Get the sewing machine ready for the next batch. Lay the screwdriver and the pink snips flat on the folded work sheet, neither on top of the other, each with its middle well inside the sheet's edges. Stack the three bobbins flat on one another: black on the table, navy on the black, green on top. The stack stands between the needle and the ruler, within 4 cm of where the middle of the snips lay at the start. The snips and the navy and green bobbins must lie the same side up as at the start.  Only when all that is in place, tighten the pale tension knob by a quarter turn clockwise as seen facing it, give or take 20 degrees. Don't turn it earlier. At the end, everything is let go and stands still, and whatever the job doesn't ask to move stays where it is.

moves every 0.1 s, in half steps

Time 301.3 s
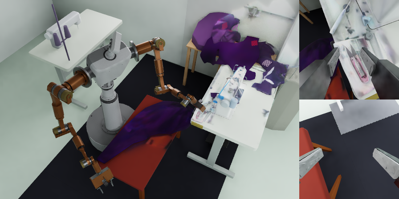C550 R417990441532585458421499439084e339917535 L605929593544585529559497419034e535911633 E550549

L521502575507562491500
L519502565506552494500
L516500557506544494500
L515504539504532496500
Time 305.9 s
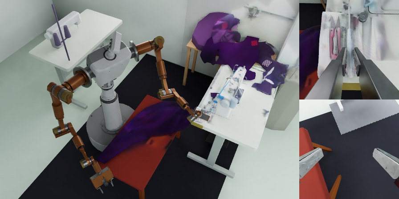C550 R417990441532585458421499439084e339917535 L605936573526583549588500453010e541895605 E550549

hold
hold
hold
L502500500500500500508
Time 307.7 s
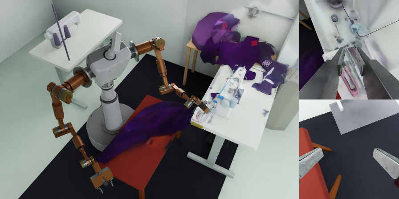C550 R417990441532585458421499439084e338917535 L615929592547584529553500415017e545908635 E550549

L550504609500566500500
L543504599500556500500
L538504588500548500500
L530506562500534500500
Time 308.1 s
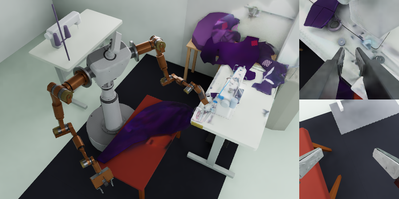C550 R418990441532585458421499439084e339917535 L624930611554584508515500401017e548912666 E550549

L521510541502522500500
L519516521500512500500
L517520509
L508512503
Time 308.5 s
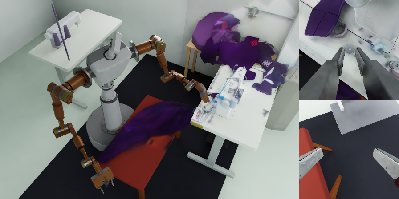C550 R419990442532585458421499438084e339917534 L628932616555583504508499400017e549912676 E550549

hold
hold
hold
L506512498500500500515
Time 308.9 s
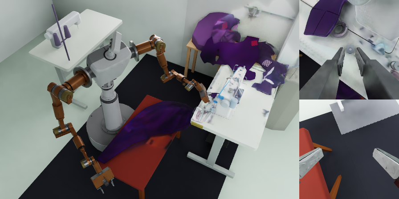C550 R419990442532585458421499438084e339917534 L628933616555583504508499400023e548912676 E550549

L510526497500500500515
L512526501
L512522501
L510518501
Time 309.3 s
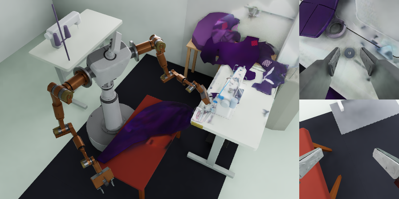C550 R418990442532585458421499438084e339917534 L631938615555583504507500400033e548912677 E550549

L510518501
L506510502
hold
hold
hold
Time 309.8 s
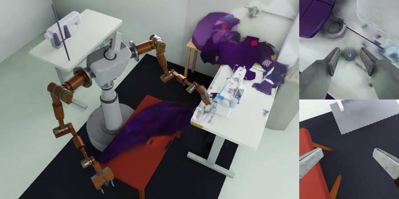C550 R418990442532585458421499438084e339917534 L632939615555583504507500400033e548912677 E550549

L500500500500500500483
L500500500500500500483
L500500498500500500493
hold
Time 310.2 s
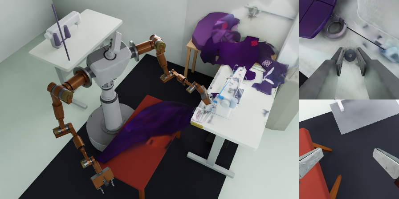C550 R418990442532585458421499438084e339917534 L632939616555583504507500400019e548912677 E550549

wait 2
L490486501500500500506
L480474499
L481468511
L483466523500498500500
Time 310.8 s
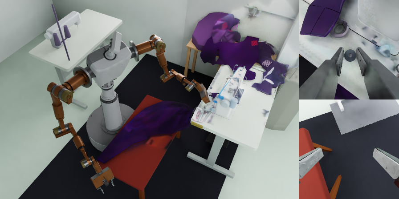C550 R418990442532585458421499438084e339917534 L628934617555584504508499400019e548911678 E550549

L497470542
L510476556502498500500
L523476579
L532474592
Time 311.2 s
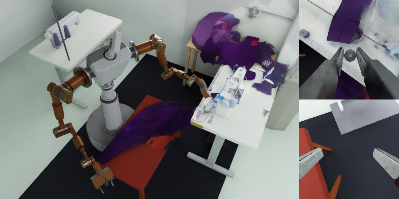C550 R418990441532585458421499439084e339917535 L630930627554584505509500400019e549910684 E550549

L543482603500502498500
L549490607
L555502609
L559510606
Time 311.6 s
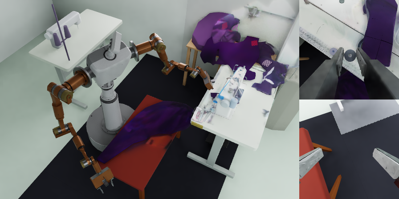C550 R418990441532585458421499439084e339917535 L642928651555583504508499400019e549905703 E550549

L559516608
L561518608
L557516596
L548514583
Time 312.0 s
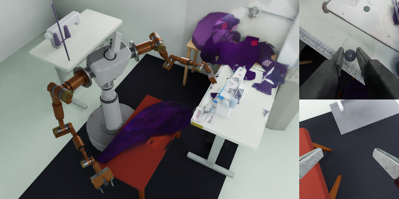C550 R418990441532585458421499439084e339917535 L654932672555583504508500400019e548899715 E550549

L536512562
L527512542
L520518525
L513524511
